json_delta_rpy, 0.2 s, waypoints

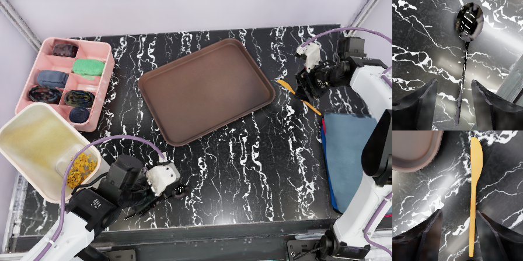R 475 -320 63, 41 43 -81, 65 -76 -6, 42. L 173 152 74, 26 -50 -83, -88 -48 2, 42. Camera 40 33 856, 37 -1 -93, -6 -100 -1

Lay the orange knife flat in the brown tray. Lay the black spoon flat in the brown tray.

{"right": {"position": {"x": 12.6, "y": -5.0, "z": 18.0}, "rotation": {"roll": 0.1, "pitch": -3.9, "yaw": -0.6}}, "left": {"position": {"x": -4.1, "y": -17.2, "z": 11.4}, "rotation": {"roll": -4.6, "pitch": -1.1, "yaw": -3.6}}}
